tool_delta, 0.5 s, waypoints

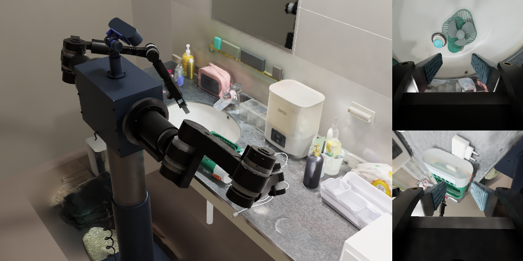R 160 1166 1435, -27 61 74, -63 47 -62, 49. L -53 1227 2000, 44 89 9, -20 0 98, 58. Camera 1310, 0 56 83, 100 0 0

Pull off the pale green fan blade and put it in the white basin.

R500500500500500500501 L498501494500500500503
